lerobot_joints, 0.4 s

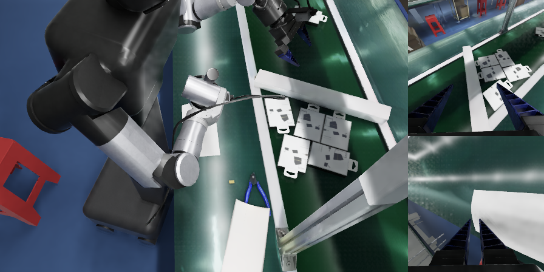R joints -47 -13 75 -101 -51 66 -23, 106 163 30, -19 49 -85, 30 -80 -53, 21. L joints -3 30 24 -127 46 75 102, 437 330 221, 79 -18 -59, -26 -96 -5, 103. Camera 329 -488 951, -15 49 -86, 96 28 0
{"right_j1.pos": -47.1, "right_j2.pos": -12.6, "right_j3.pos": 74.9, "right_j4.pos": -100.8, "right_j5.pos": -51.4, "right_j6.pos": 65.6, "right_j7.pos": -22.8, "right_grip.pos": 20, "left_j1.pos": -2.9, "left_j2.pos": 29.8, "left_j3.pos": 24.1, "left_j4.pos": -127.0, "left_j5.pos": 46.1, "left_j6.pos": 74.5, "left_j7.pos": 102.1, "left_grip.pos": 100}

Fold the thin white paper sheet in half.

{"right_j1.pos": -47.5, "right_j2.pos": -13.1, "right_j3.pos": 74.2, "right_j4.pos": -101.8, "right_j5.pos": -51.8, "right_j6.pos": 66.3, "right_j7.pos": -22.6, "right_grip.pos": 27, "left_j1.pos": -2.9, "left_j2.pos": 29.8, "left_j3.pos": 24.1, "left_j4.pos": -127.0, "left_j5.pos": 46.1, "left_j6.pos": 74.5, "left_j7.pos": 102.1, "left_grip.pos": 100}
